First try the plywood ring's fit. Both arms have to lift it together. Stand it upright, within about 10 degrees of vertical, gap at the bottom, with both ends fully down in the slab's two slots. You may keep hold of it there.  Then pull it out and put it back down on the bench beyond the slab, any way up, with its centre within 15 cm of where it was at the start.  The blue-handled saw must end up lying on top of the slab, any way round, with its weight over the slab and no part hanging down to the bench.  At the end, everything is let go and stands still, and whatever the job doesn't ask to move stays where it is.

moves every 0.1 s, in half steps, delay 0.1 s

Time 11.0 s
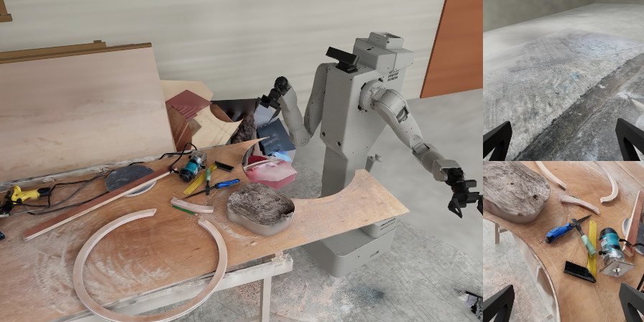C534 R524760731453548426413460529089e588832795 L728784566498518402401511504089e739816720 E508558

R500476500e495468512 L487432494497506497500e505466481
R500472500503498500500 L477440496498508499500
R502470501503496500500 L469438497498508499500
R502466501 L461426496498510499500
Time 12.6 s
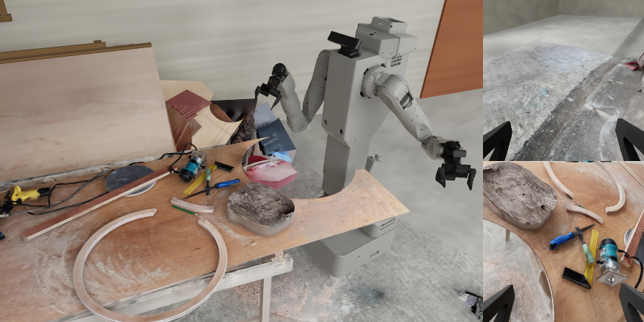C534 R525744731462553424410462519089e584811803 L699746565475514404404508526089e741795706 E508558

R499472502 L451458503498508506500e506470484
R499470502503496500500 L455456501496508505500e511464483
R500470500 L451462503497508503500
R499470502502496501500 L448462503499508504500
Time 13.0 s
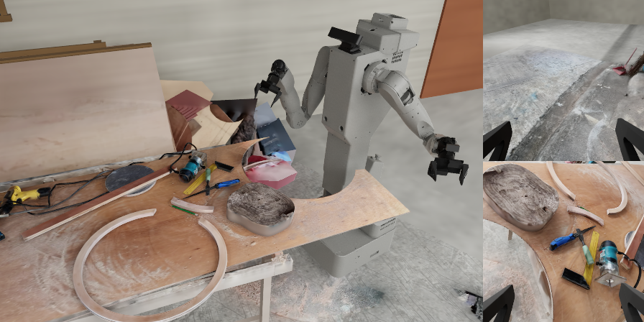C534 R525740731464554424409462517089e583807805 L690740565469512406405505531089e741791703 E508558

R500472500 L456462502498508506500
R499480502e489480507 L467474501497506503500e514472486
R500466500501496498500 L463470500499506504500e519456490
R500456500503492497500 L452464501499508502500
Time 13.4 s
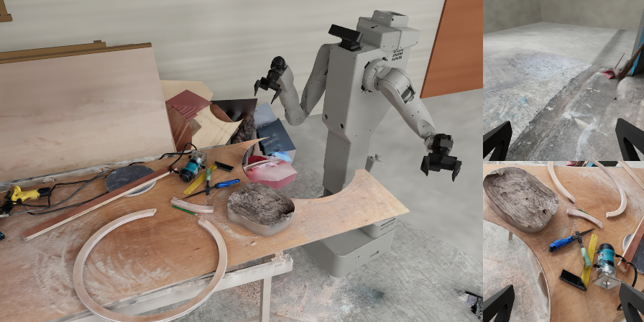C534 R525736731465554423409461514089e581803807 L682735566465510407407502536089e740788700 E508558

R499462502 L462468502499508502500
R497476503 L487476500
R500488500 L501488498
R500494500 L500496500
